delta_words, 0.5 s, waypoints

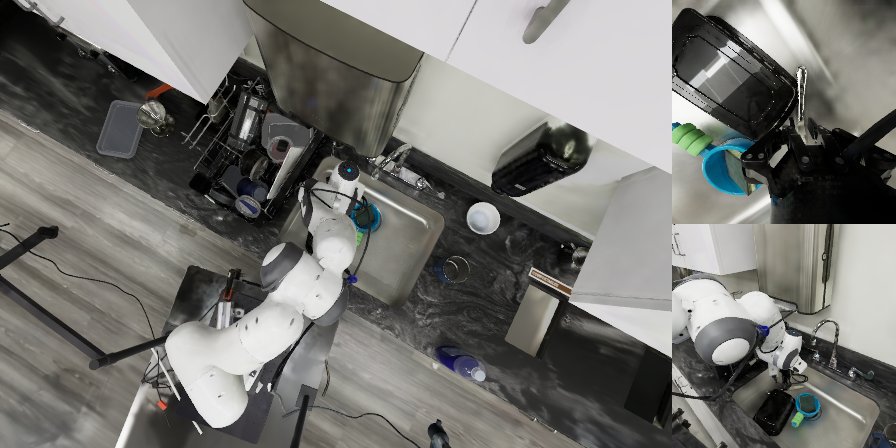R -13 1305 328, -15 99 0, -39 -6 92, 30. Camera 1346, 0 99 16, 100 0 0

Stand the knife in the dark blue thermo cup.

R down 25 away 7 ccw 1 tipleft 1 open 1
